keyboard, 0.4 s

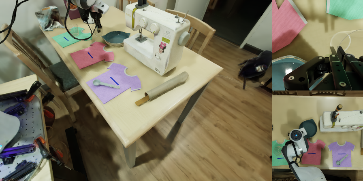R -273 489 967, -11 97 23, -40 -25 88, 8. Camera 552, 1 78 62, 100 -1 0

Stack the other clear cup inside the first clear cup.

> s1 z27
